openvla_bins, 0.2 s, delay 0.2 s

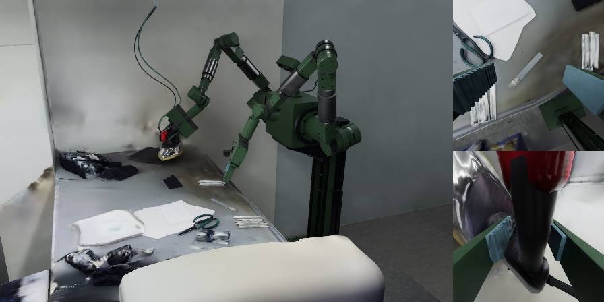R -294 -85 2098, -69 51 52, -63 -77 -9, 44. L 5 89 1670, -40 85 34, 6 -35 94, 86. Camera 793, 0 -94 -34

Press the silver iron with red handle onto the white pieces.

154 138 98 128 111 121 0 128 128 128 128 128 128 255
